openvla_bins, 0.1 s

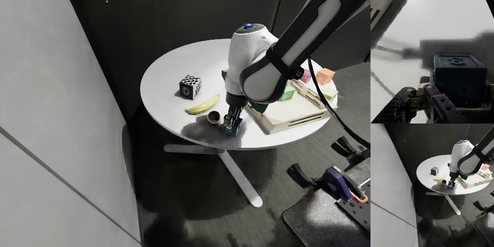R 179 4 679, 7 70 71, -56 62 -55, 52. Camera 534, -7 -70 -71

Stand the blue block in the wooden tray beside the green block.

138 113 121 129 134 133 35
